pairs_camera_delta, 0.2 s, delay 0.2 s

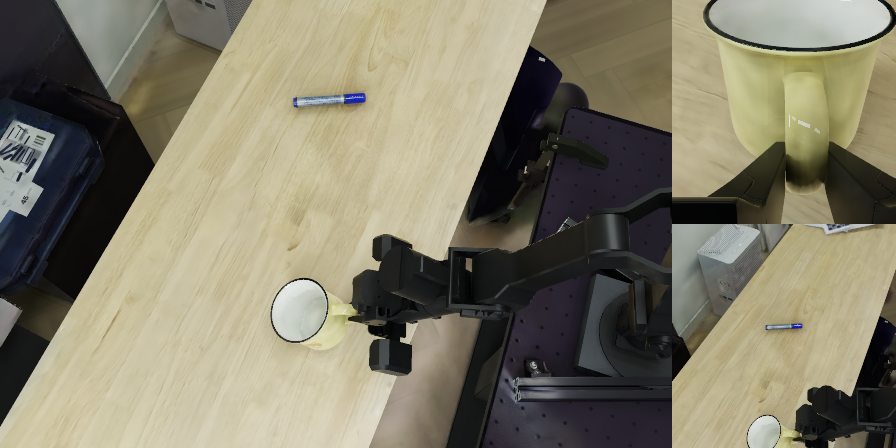R 29 127 986, -67 24 70, 5 -93 37, 15. Camera 1057, 0 -37 -93

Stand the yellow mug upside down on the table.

position x=-1 y=+0 z=-2 rotation rx=+0.0 ry=-0.2 rz=+0.1 grip=-15
